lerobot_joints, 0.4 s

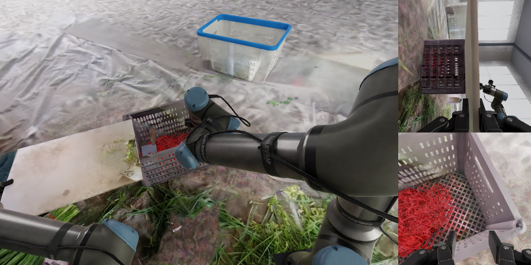R joints -46 -107 -110 -39 70 49, 592 -55 318, 43 -11 -90, -16 -99 5, 49. L joints -16 -164 -32 -163 50 89, 460 774 266, 42 -91 0, 0 0 100, 14. Camera 15 7 966, 64 -5 -76, -13 -99 -4
{"right_j1.pos": -46.4, "right_j2.pos": -107.3, "right_j3.pos": -109.6, "right_j4.pos": -38.9, "right_j5.pos": 69.6, "right_j6.pos": 49.1, "right_grip.pos": 55, "left_j1.pos": -16.2, "left_j2.pos": -164.5, "left_j3.pos": -31.7, "left_j4.pos": -162.5, "left_j5.pos": 49.9, "left_j6.pos": 89.1, "left_grip.pos": 16}

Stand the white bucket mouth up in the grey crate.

{"right_j1.pos": -47.2, "right_j2.pos": -96.1, "right_j3.pos": -130.0, "right_j4.pos": -27.9, "right_j5.pos": 60.8, "right_j6.pos": 54.4, "right_grip.pos": 55, "left_j1.pos": -16.2, "left_j2.pos": -164.5, "left_j3.pos": -31.7, "left_j4.pos": -162.5, "left_j5.pos": 49.9, "left_j6.pos": 89.1, "left_grip.pos": 0}
